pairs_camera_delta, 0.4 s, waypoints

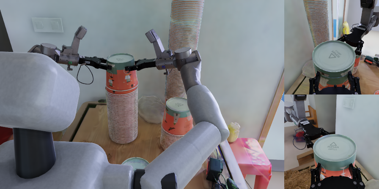R -52 -134 973, -87 4 50, 43 -44 79, 70. L -158 -141 978, 90 10 43, 34 47 -82, 70. Camera 810, 1 -87 -50

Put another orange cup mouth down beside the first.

R: position x=-2 y=-48 z=-29 rotation rx=+0.4 ry=-0.5 rz=-0.1 | L: position x=+4 y=-47 z=-31 rotation rx=+0.0 ry=+0.7 rz=+0.1
